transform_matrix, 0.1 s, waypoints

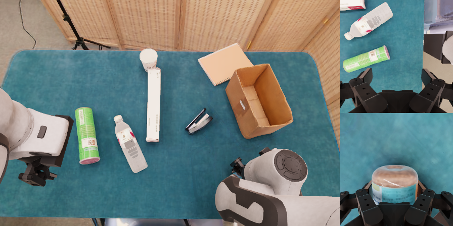R 327 -277 30, 0 0 -100, -78 -63 0, 67. L 319 248 297, -4 2 -100, -100 1 4, 85. Camera 236 -28 823, 38 3 -92, 7 -100 0
right matrix: 0.631 -0.776 0.000 0.327 -0.776 -0.631 0.003 -0.277 -0.002 -0.002 -1.000 0.030; gripper: 0.067
left matrix: -0.006 -0.999 -0.043 0.319 -1.000 0.006 0.016 0.248 -0.015 0.043 -0.999 0.297; gripper: 0.085

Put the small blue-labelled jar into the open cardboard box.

right matrix: 0.629 -0.778 0.000 0.327 -0.778 -0.629 0.000 -0.276 0.000 0.000 -1.000 0.029; gripper: 0.027
